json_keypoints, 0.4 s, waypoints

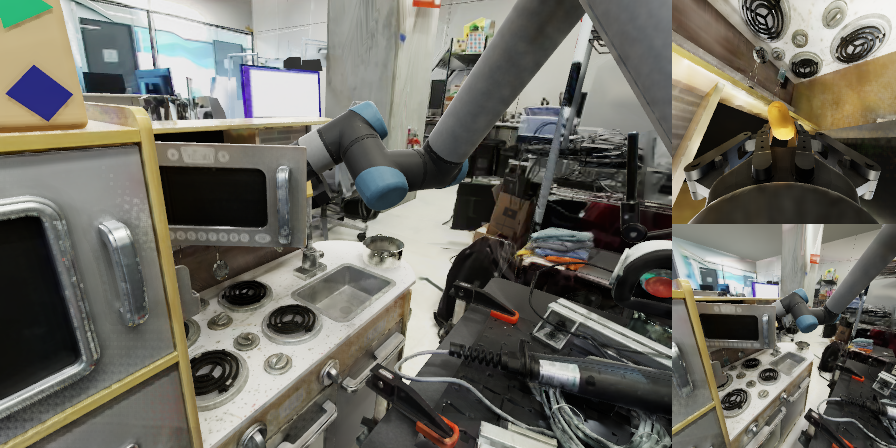R 745 55 288, 63 58 -52, -75 64 -19, 32. Camera 198 403 473, 61 -71 -35, -75 -66 3
{"arm": {"points": [669.0, -14.4, 350.5, 763.8, 38.7, 293.5, 725.2, 71.7, 283.4]}}

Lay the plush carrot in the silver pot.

{"arm": {"points": [557.2, -46.6, 358.0, 638.4, 21.0, 300.4, 623.1, 33.2, 296.5]}}
